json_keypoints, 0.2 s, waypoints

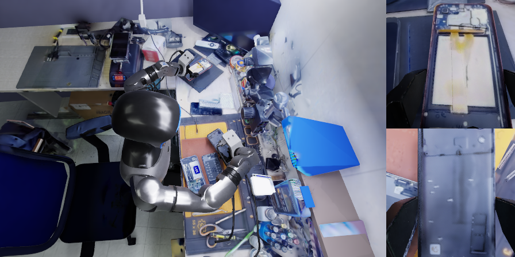R 273 60 59, -30 43 -85, 83 56 -2, 71. L 123 480 66, 61 51 -61, 65 -76 2, 76. Camera 135 -167 800, -1 40 -92, 100 2 0
{"right": {"points": [309.7, 9.0, 161.8, 235.7, 34.6, 60.2, 310.9, 85.4, 58.8]}, "left": {"points": [50.5, 418.9, 139.2, 154.8, 443.5, 66.9, 92.0, 516.1, 64.8]}}

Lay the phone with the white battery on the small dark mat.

{"right": {"points": [296.6, 44.8, 161.7, 238.1, 74.2, 58.1, 276.4, 106.3, 57.6]}, "left": {"points": [51.3, 439.7, 135.3, 134.0, 491.9, 60.4, 91.9, 528.4, 60.0]}}
